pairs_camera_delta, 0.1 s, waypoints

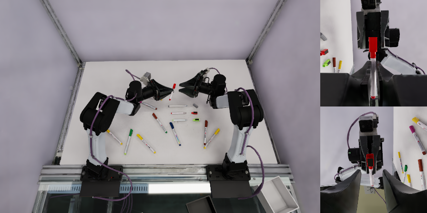R 114 -103 977, -93 -29 24, 2 58 81, 38. L 53 -84 962, 90 -36 25, 1 -55 -84, 8. Camera 960, -2 -50 -87

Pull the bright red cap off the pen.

R: position x=-1 y=-5 z=-5 rotation rx=+2.2 ry=-0.4 rz=+0.3 grip=+1 | L: position x=-2 y=-1 z=-4 rotation rx=+1.9 ry=+0.8 rz=-0.2 grip=-8
